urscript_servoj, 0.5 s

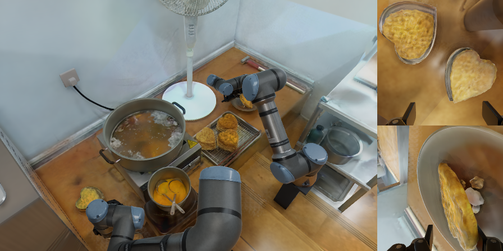R joints 71 -36 78 -113 -141 -137, 612 -664 86, -45 -67 -59, 59 27 -76, 55. L joints -49 -90 -130 -51 90 91, 389 529 195, -1 0 -100, -78 -63 0, 87. Camera -78 540 1390, 45 -44 -78, -69 -72 0
servoj([1.2334, -0.6287, 1.3614, -1.9750, -2.4690, -2.3927]) # right
rq_move(95) # right
servoj([-0.8625, -1.5645, -2.2652, -0.8820, 1.5766, 1.5941]) # left
rq_move(3) # left

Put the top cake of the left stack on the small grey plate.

servoj([1.1984, -0.6888, 1.4832, -2.3324, -2.2606, -2.4952]) # right
rq_move(94) # right
rq_move(1) # left
